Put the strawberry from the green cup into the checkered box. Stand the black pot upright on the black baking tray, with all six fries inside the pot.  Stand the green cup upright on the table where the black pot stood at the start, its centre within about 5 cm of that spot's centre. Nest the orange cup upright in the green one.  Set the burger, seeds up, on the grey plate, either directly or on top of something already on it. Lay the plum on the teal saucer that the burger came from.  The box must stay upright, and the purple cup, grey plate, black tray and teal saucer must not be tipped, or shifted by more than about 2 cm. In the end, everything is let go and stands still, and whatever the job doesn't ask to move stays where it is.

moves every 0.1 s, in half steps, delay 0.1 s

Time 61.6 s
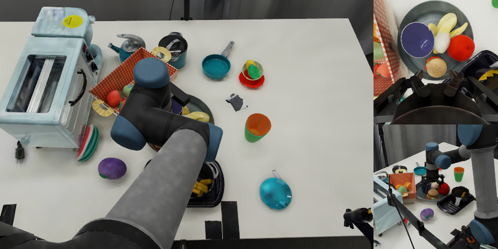C563 R482682337500600499572500430075

R360480404500592500509
R339506388500604500500
R328522380500610500500
R338526387500602500500
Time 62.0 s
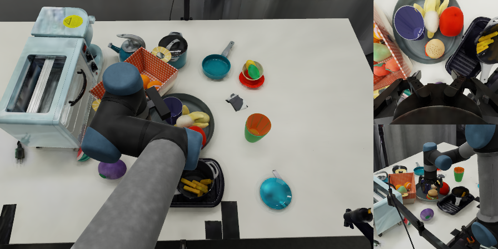C563 R467677328500600500544500410084

R352526395500594500500
R385522416500574500500
R412518436500556500500
R444512457500536500500
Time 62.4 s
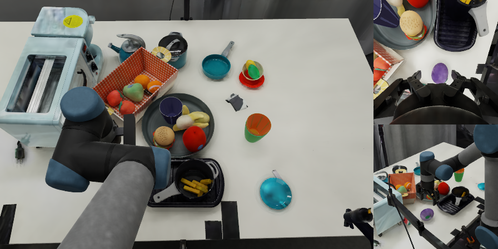C563 R449680316500600500507500400084

R468508473500522500500
R482504484500512500500
R491504492
R497502494
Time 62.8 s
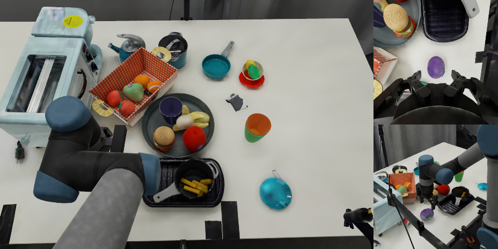C563 R444681312500600500495500400084

R498502496
hold
hold
hold
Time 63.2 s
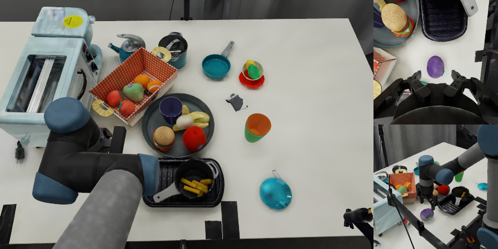C563 R443681311500600500493500400084

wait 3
R497518503500502500500
R496534504500506500500
R496554504
R497570503
R499572501
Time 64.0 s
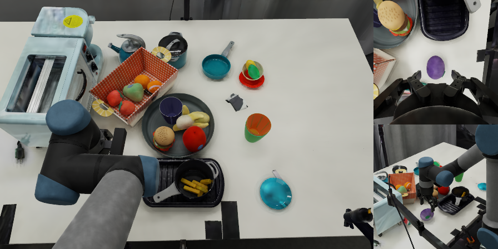C563 R443684312500600500492500400084

R499570501
R499562499
R499554499
R499540499500500500460
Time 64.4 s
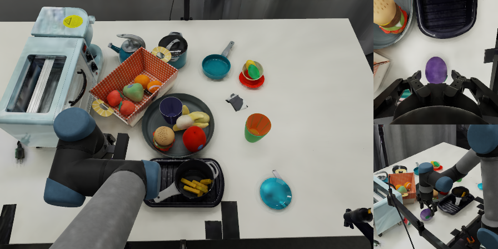C563 R443692312500600500491500400084

R499526499500500500460
R499516499500500500460
R500510497
R500506497500500500460
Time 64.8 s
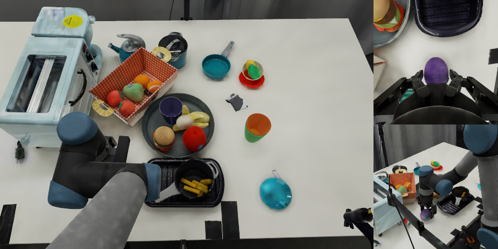C563 R443696312500600500491500400066

R500506497499500501460
R501504499499500501460
R500504500497500500460
R500502500499500499460
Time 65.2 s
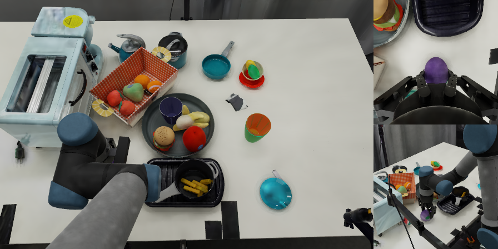C563 R443696312500600500491500400055

hold
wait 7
R501482499
R501464499
R504412498
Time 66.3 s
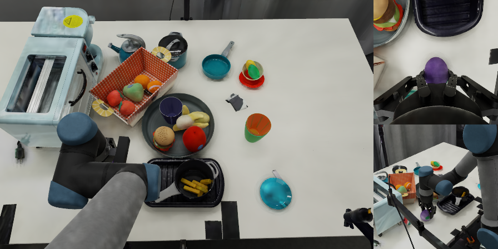C563 R443696312500600500491500400055

R506366500
R538338497
R569326493
R622356485
